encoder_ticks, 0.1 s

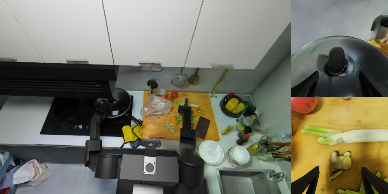R joints -38 8 -3 -43 -5 2 41, 635 -315 37, 64 -8 -76, -12 -99 0, 65. L joints 18 -27 5 74 26 -28 -23, 569 343 181, 92 -28 -27, -30 -95 -1, 64. Camera -183 26 1368, 57 1 -82, 4 -100 2
1621,2143,2012,1559,1996,2073,2509,65,2256,1746,2105,2894,2347,1731,1789,64

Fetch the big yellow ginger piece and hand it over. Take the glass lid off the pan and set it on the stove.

1560,2152,2025,1697,1999,2091,2463,66,2316,1755,2078,2816,2328,1720,1818,56
